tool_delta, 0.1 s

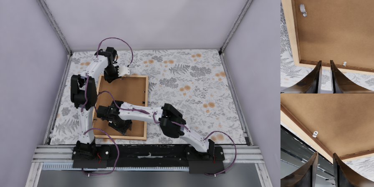R -91 905 270, 1 100 -1, 52 0 85, 27. L -208 889 596, 13 99 8, 11 6 -99, 14. Camera 959, -2 87 49, 100 2 0

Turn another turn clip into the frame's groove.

R500498498500501500499 L499499502500499501500
